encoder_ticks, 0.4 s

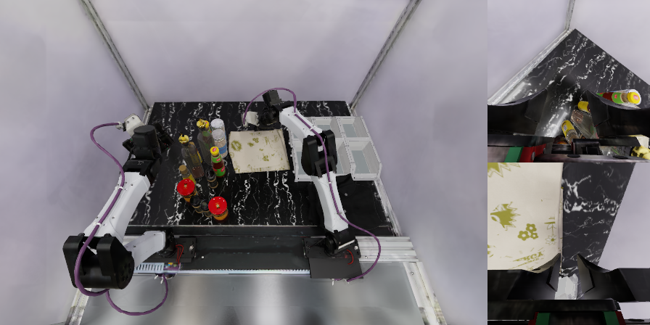R joints 22 145 128 -42 -12 -78, 567 -76 59, 40 39 -83, 87 12 48, 37. L joints -2 64 46 -10 -26 -27, 349 360 211, 81 42 -42, 54 -81 23, 86. Camera -121 11 854, 51 1 -86, 0 -100 -1
2300,3692,3509,1566,1909,1166,37,2028,2773,2573,1935,1754,1743,86

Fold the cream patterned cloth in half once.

2264,3574,3496,1438,1898,1138,68,2028,2773,2573,1935,1754,1743,86
